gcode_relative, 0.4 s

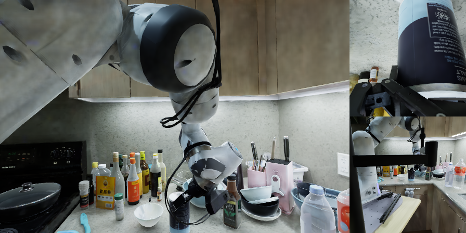R 645 -50 114, 19 65 -73, -96 28 0, 85. Camera -2 -307 477, 92 39 0, 39 -92 -2

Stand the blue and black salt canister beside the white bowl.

G91 G1 X0.8 Y-0.2 Z0.5 A0.1 B-0.1 C0.2 S88.0
